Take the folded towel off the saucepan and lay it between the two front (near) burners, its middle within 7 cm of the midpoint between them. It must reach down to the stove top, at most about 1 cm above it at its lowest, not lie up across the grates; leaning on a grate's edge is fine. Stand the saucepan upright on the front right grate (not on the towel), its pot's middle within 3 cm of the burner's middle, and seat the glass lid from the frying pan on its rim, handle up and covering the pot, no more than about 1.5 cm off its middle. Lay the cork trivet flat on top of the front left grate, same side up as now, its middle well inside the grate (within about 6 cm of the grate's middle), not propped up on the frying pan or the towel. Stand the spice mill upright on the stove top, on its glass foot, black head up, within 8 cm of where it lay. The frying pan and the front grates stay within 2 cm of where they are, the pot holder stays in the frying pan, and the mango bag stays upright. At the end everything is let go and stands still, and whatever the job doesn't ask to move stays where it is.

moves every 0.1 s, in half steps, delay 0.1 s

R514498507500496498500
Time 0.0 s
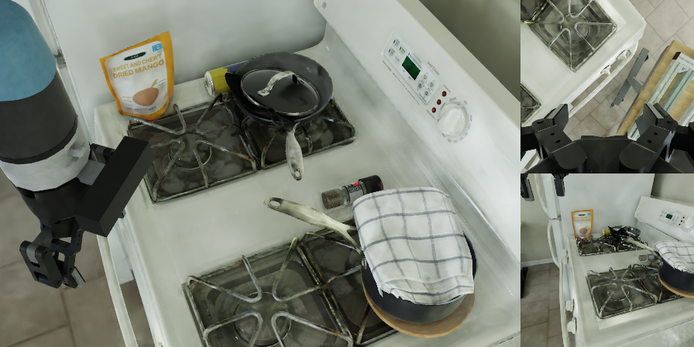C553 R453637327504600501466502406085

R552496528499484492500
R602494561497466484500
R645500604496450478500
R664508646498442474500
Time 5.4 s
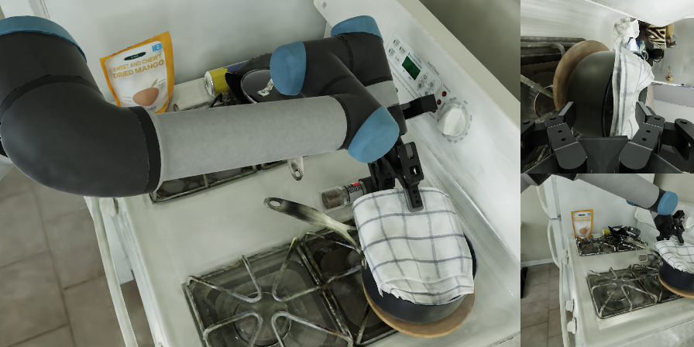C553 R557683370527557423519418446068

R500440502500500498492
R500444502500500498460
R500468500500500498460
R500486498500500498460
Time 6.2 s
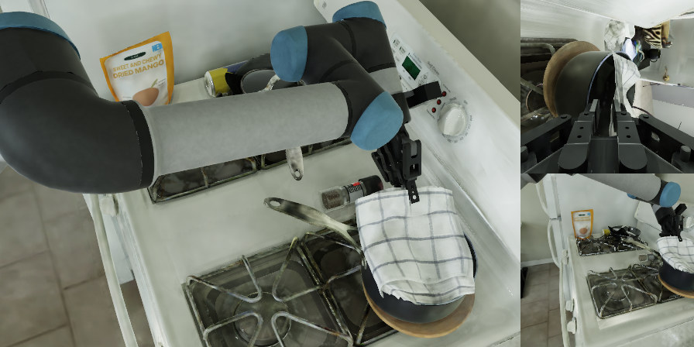C553 R557676370527557423519418446015

R500496500500500500485
R500496500500500500485
R500498500500502500485
hold
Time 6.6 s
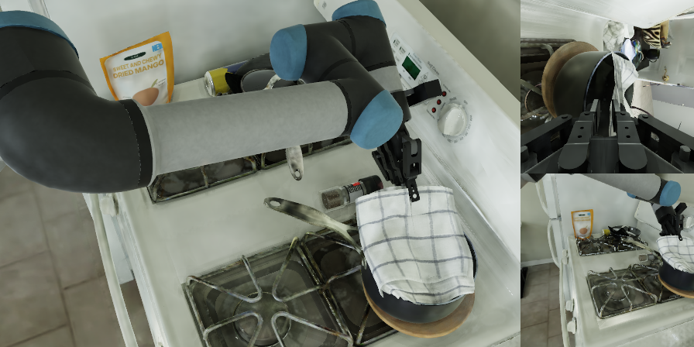C553 R557675370528557423519418446015

hold
R500504500
R500504500
R487466509502494500490
R475426518502486500490
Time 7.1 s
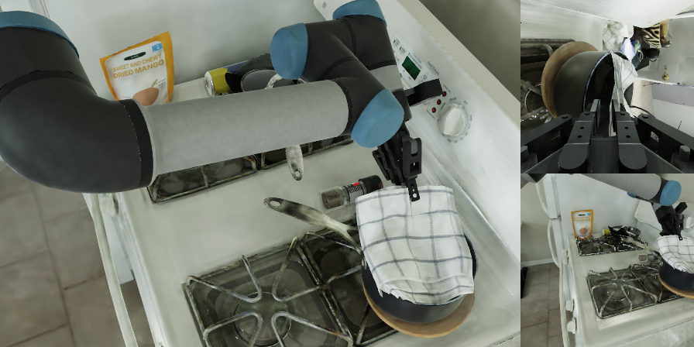C553 R556674370527557423518418446015

R452416521504472500490
R443436518504464502490
R447462512504466502490
R461470509504476500490
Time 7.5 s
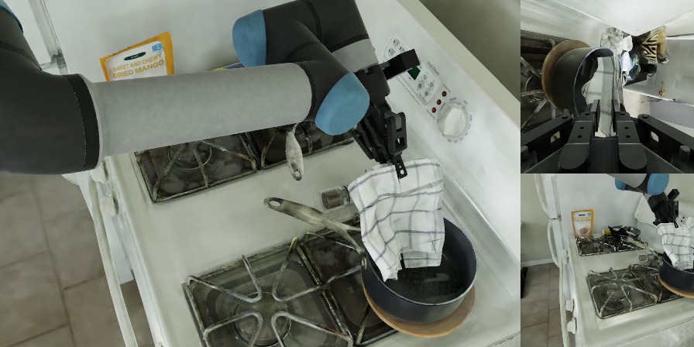C553 R549663373539559430528419448014

R471478508504482500490
R471480508504482500490
R473480508502484500490
R457470511504474500490
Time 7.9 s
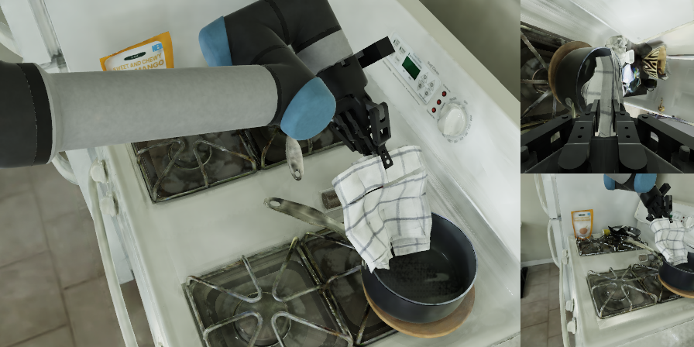C553 R543659375548561436535421450014

R443458514504466500490
R428450519506456500490
R428448521506458500490
R428448521506456500490
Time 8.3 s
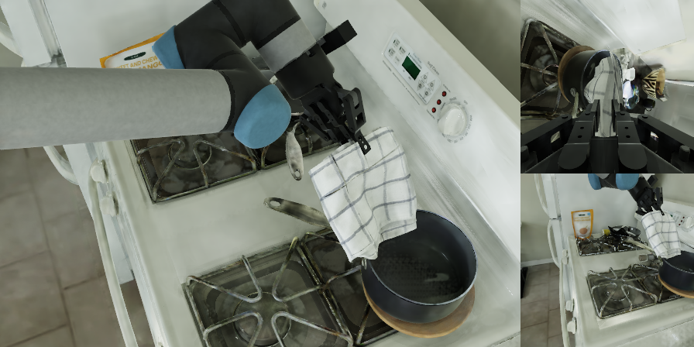C553 R533653377560562450545422457014

R430446521506458500490
R428448521506456500490
R428446523506458502490
R428448523506458502490
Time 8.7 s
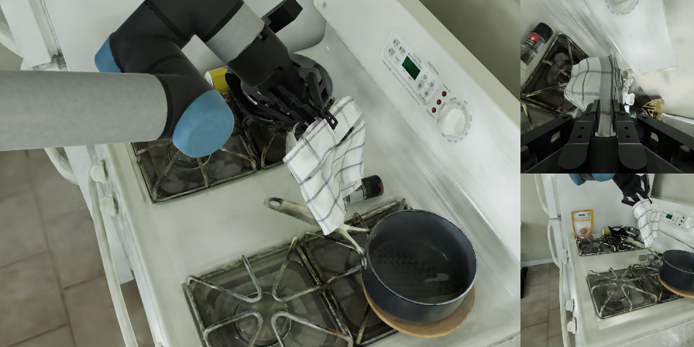C553 R521644381570564470556424468014

R428446523506458500490
R426448523506456500490
R426448523506456500490
R428448521506458502490
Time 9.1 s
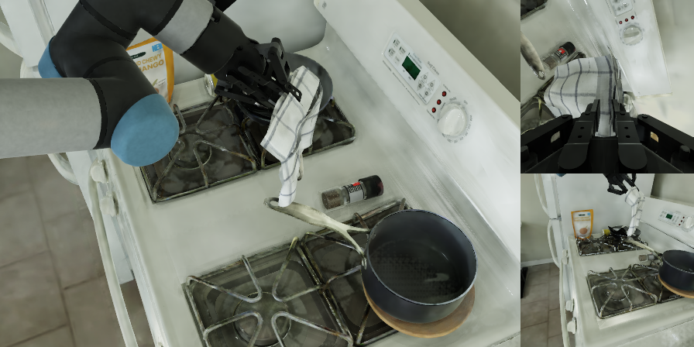C553 R508635385575566492564425482014

R428448519506458500490
R428448519506458500490
R428450519506458500490
R455466511504474500490
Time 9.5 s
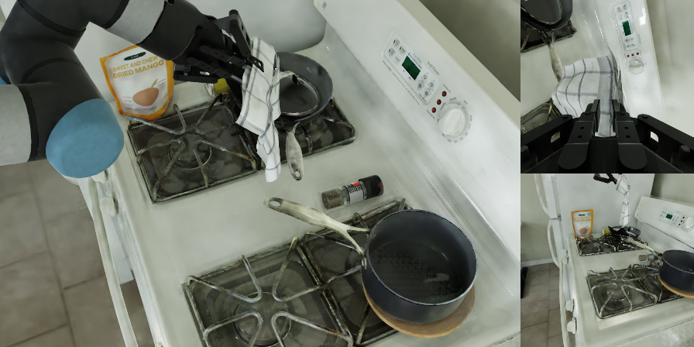C553 R495626389573566515567426497014

R480486503502490500490
hold
hold
hold
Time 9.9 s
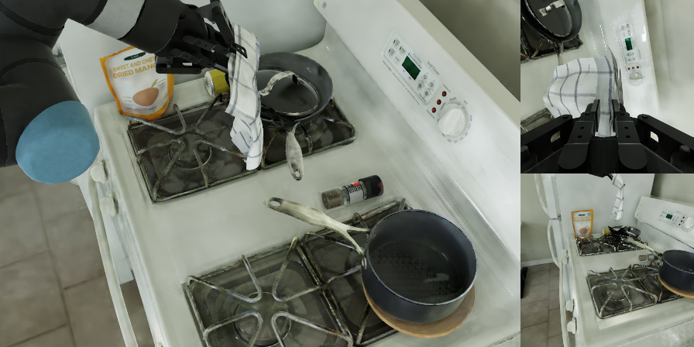C553 R491623391572566522568426501014

hold
hold
hold
hold
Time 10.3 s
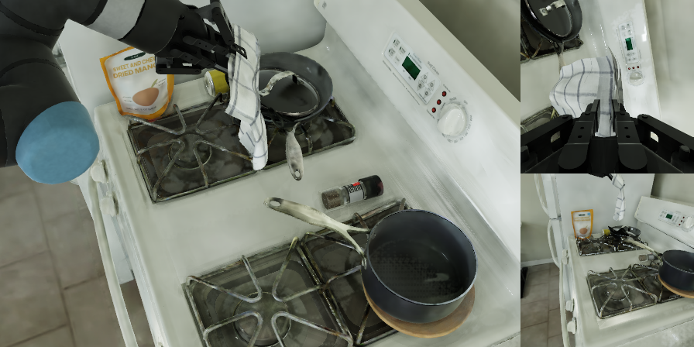C553 R491623390572566522568426501014

hold
R502504502
R510522505500496500490
R519548509502492498490
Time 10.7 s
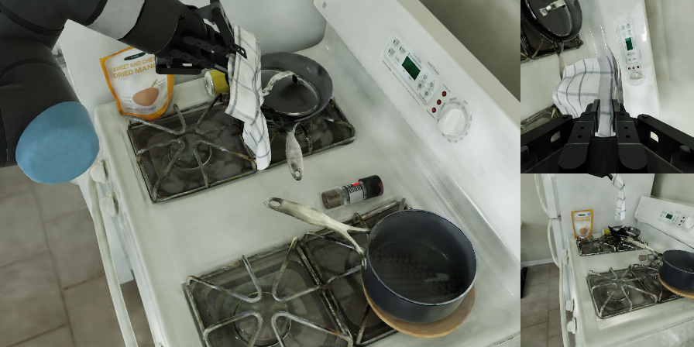C553 R491623391572566522568426501014

R529576514502486498490
R533596516502484496490
R531610514502482494490
R525620510503480492490
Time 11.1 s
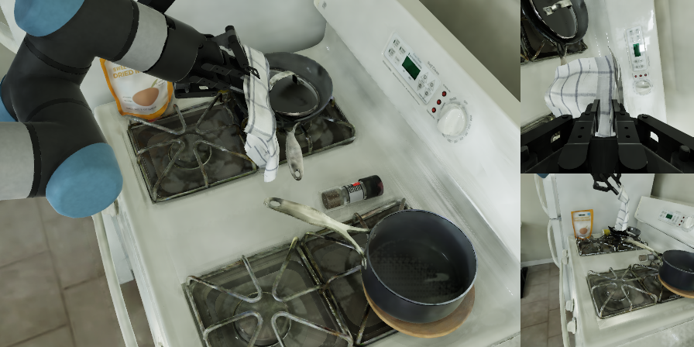C553 R496636393571564529566425505014

R518622503503478492490
R508620499503476490490
R498614494503478490490
R489604489501478488490
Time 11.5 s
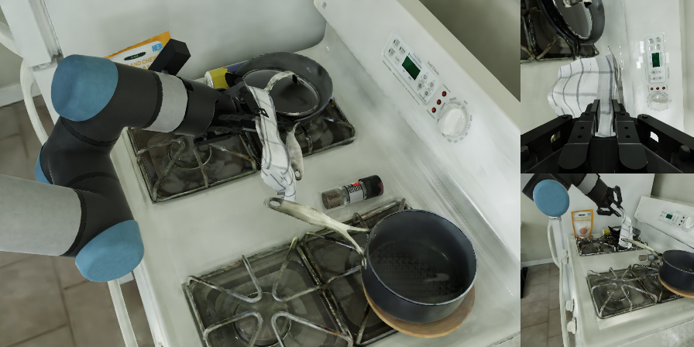C553 R498657393570559540560421512014

R481590487501480488490
R477574486501482488490
R477558488501486492490
R481544491500490494490
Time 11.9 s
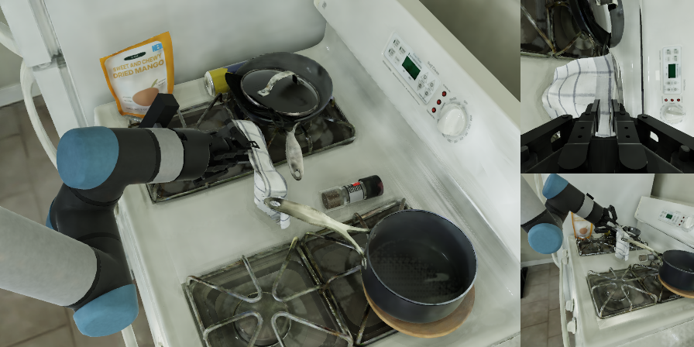C553 R495672391569554549552417518014

R486528495500494496490
R494514498
R500506500
R500504500
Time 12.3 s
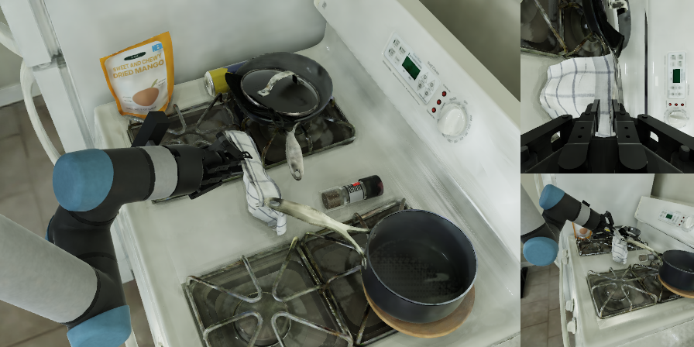C553 R492676390569552551549415520014

R500504500
hold
hold
hold
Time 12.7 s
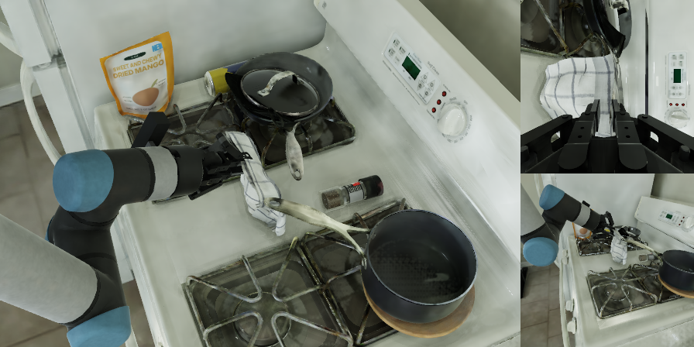C553 R492677390568552551549415520014

hold
hold
hold
R492504495
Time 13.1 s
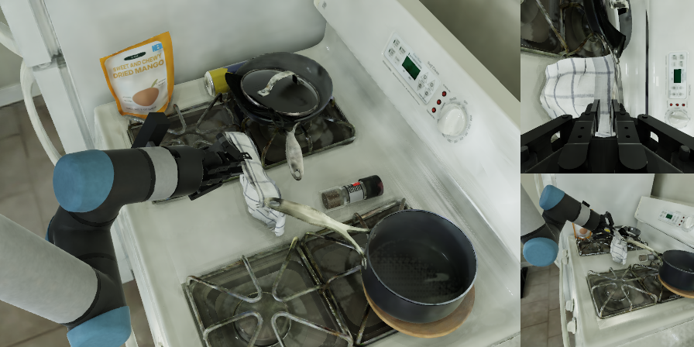C553 R492677390568552551549415520014

R481508491
R473512488
R471514488498498500490
R471514486
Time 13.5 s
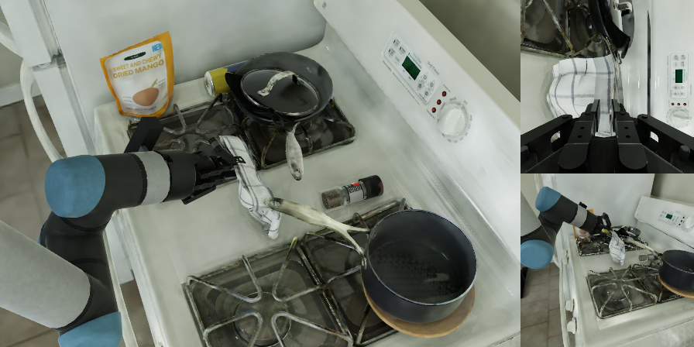C553 R489678389568552551549415520014

R471514486
R475510488
R475514488
R475516488
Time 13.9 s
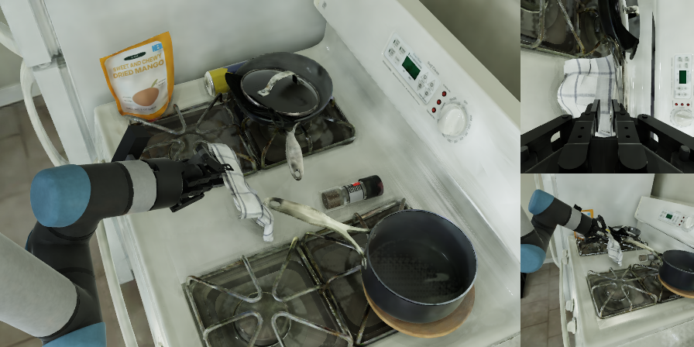C553 R484680387568552551549415521014

R473518488
R473518488
R473518488500500502490
R473520488
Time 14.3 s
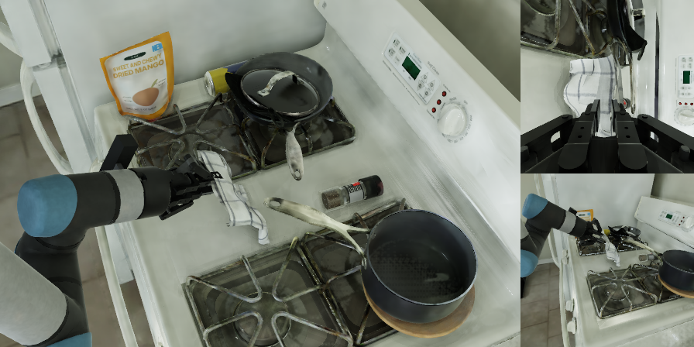C553 R479683385568552551549415521014

R475516488
R477520488500500502490
R477520488
R477524490498500504490
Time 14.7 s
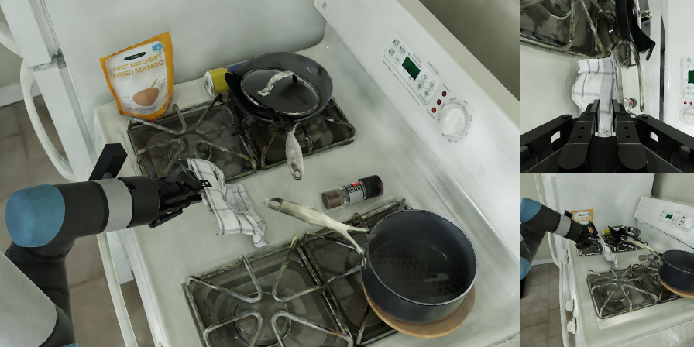C553 R475686383568553552549416521014

R477524488
R477524488
R475524488
R477522490
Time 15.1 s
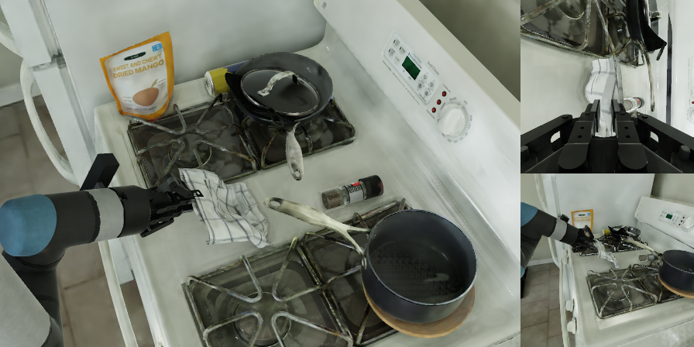C553 R471690381567554551550416522014

R481524491
R482526493500500504490
R482528493
R480528493
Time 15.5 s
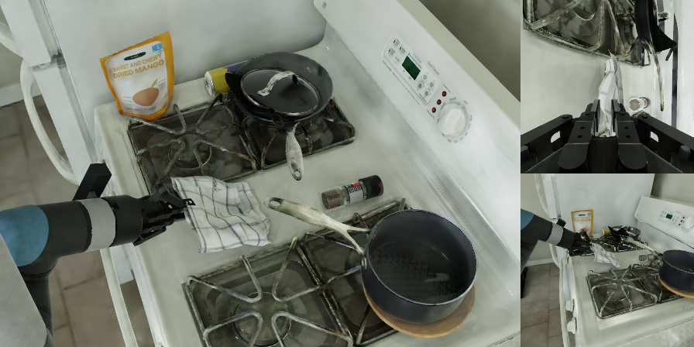C553 R468695379566555551551417522014

R481530491498500502490
R481530491
R484526493
R490516495500500502527
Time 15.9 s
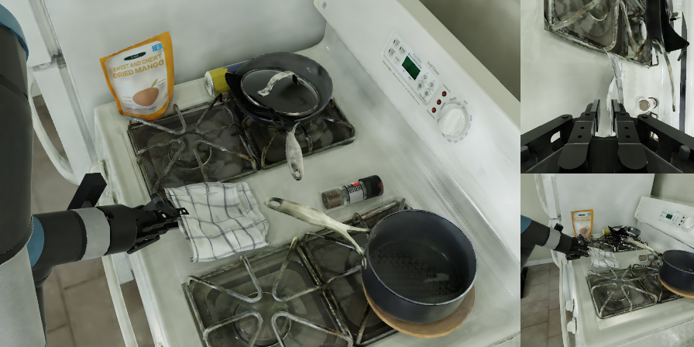C553 R465700378566556551552418523014

R496506498500500502527
R498500498500500502527
R498500500500500500516
R498498500500500500505
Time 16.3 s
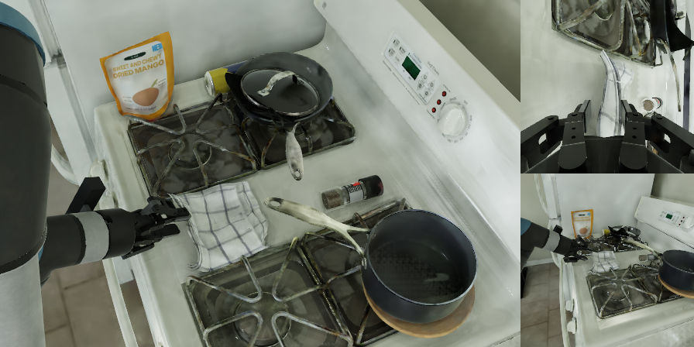C553 R464701377565556551553418523038

hold
hold
hold
hold
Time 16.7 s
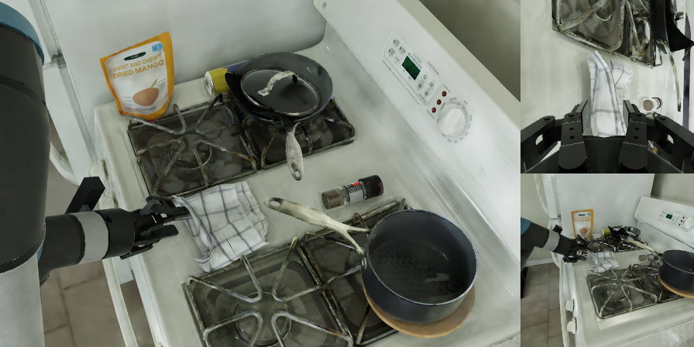C553 R464701377565556551553418523040

hold
hold
hold
R485484489
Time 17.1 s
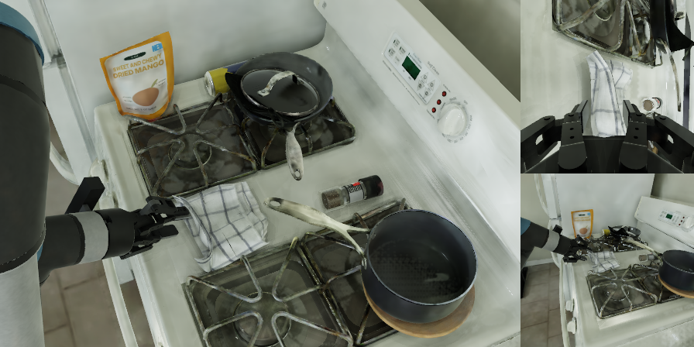C553 R464701377565556551553418523040

R469470478
R460456469
R460456469
R502458478493500508500
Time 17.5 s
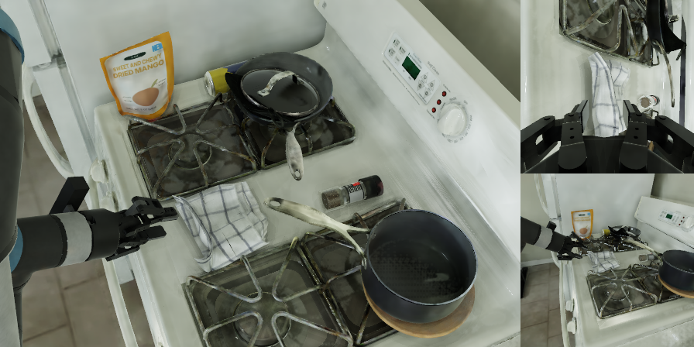C553 R459696374565556551553418523040

R525466488489500511500
R560458496485500519500
R544468497489500515500
R568452497482500521500
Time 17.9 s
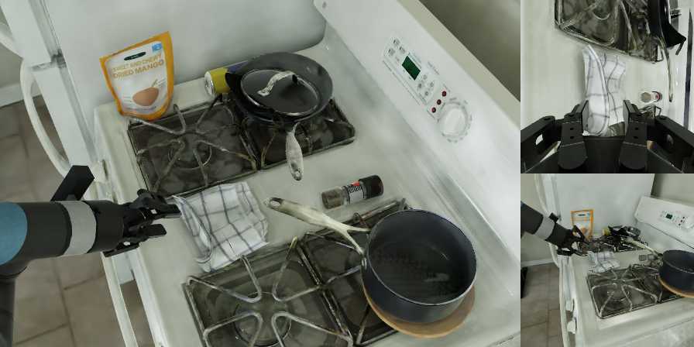C553 R463690371560565547560425528040

R581446494478500525500
R603428493472498530500
R601428493474498532500
R599430493474498532500
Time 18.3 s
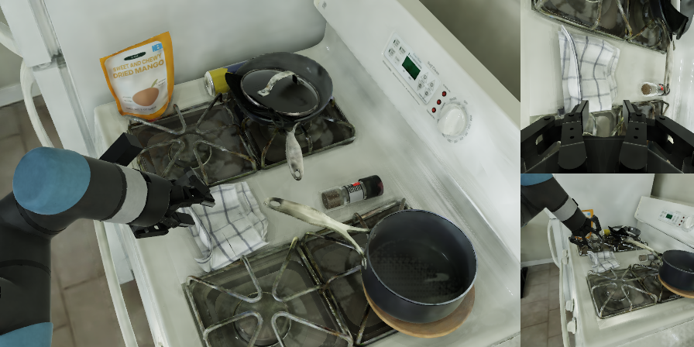C553 R477680370547580536571441538040

R599430493474500532500
R599430493474500532500
R599434495474500532500
R564458497482498521500
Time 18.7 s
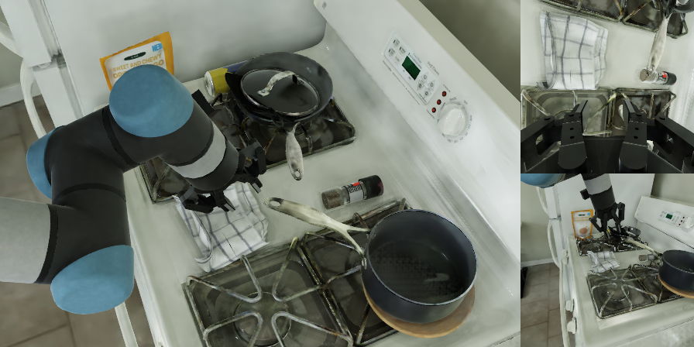C553 R494668369528593522581465546040

R530484500493498510500
hold
R504500502
hold
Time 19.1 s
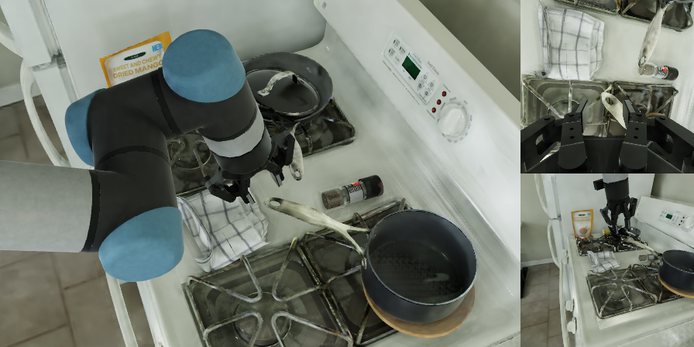C553 R500664368522596517583473548040

hold
hold
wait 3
R512502495498500502500
R550508479494500506500
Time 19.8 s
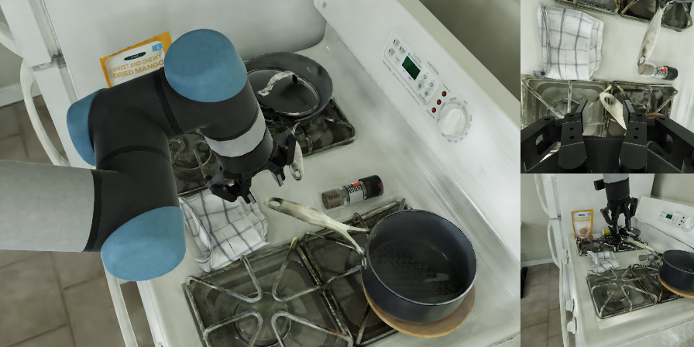C553 R500665369522596517583473548040

R595516455487502511500
R635528431485502517500
R653540413482502521500
R651550400482500523500
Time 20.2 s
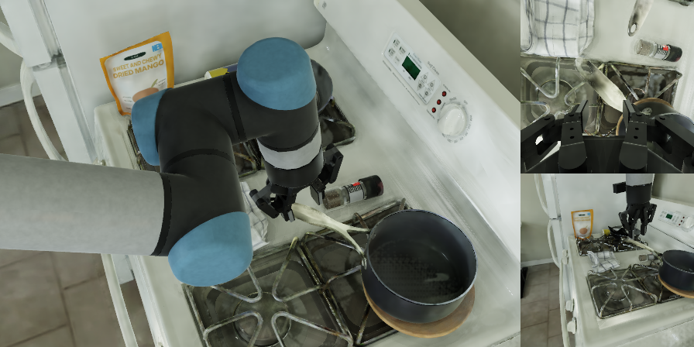C553 R518668360514599510585483549040

R633554399484500521500
R605548411489500519500
R566534439493500514500
R528516470496500506500
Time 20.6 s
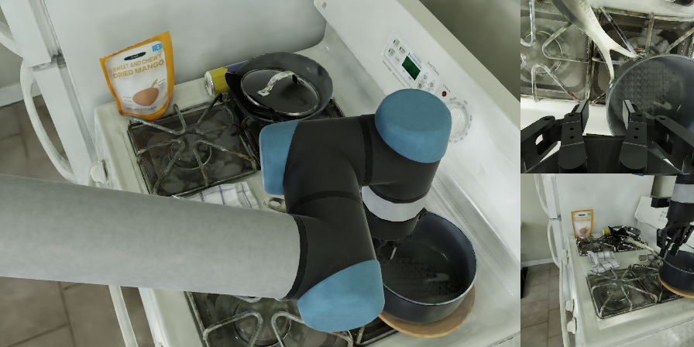C553 R541677344501600501586498550040

R507506490
hold
hold
hold
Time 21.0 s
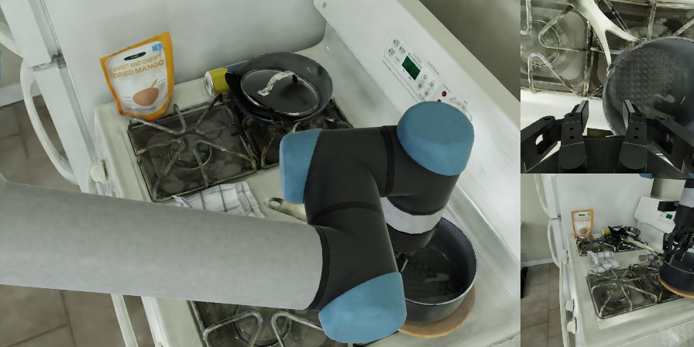C553 R543678341500600500586500550040

hold
R498512500
R496524500
R496534502
R494536502
R494536502
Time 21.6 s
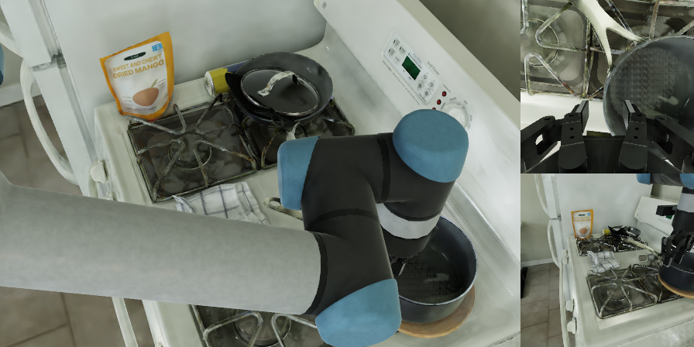C553 R543682341500600500586500550040

R494536502500502502500
R496534502
R494534502
R494526502
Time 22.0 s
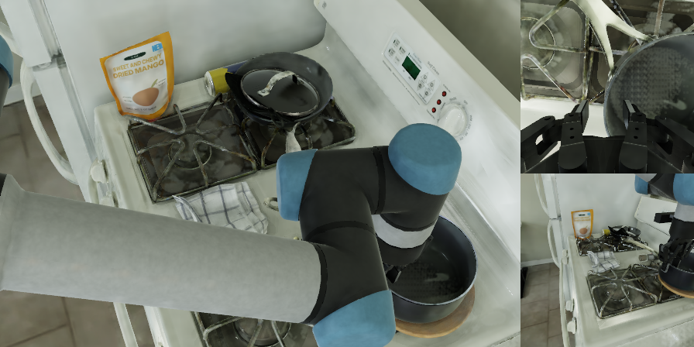C553 R542687341500600500587500549040

R496520502
R498514502
R496512502500500500460
R496508502500500500460
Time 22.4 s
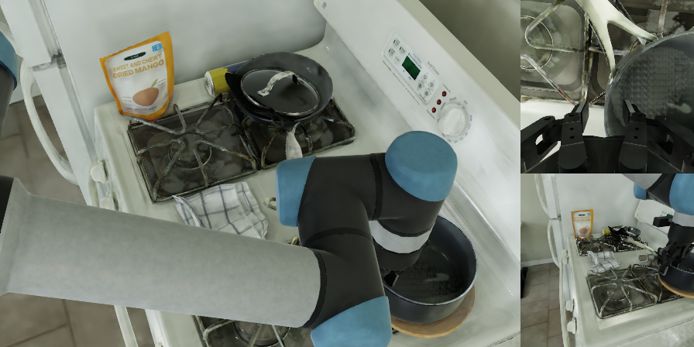C553 R542690341500600500587500549039

R496506502500500500462
R498502502500500500476
R498502502500500500491
hold
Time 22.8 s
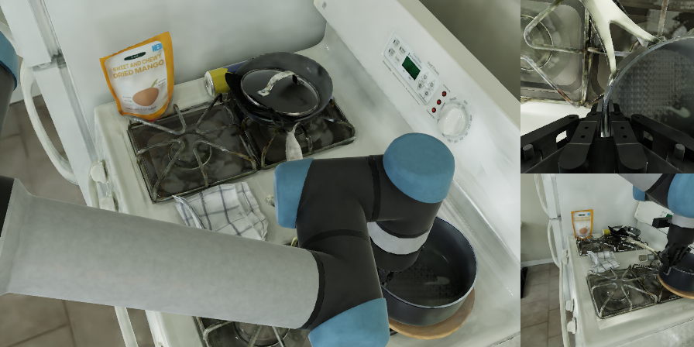C553 R542690341500600500587500549004

hold
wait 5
R498466502
R498430502
R500436502
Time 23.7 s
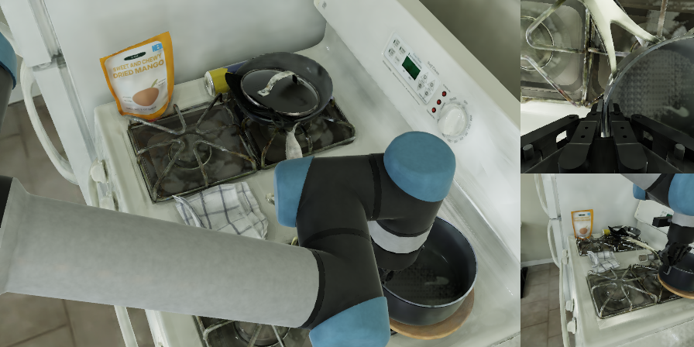C553 R542688341500600500587500549004

R502466502
R502490502
R502492502
R502492502
R502492502
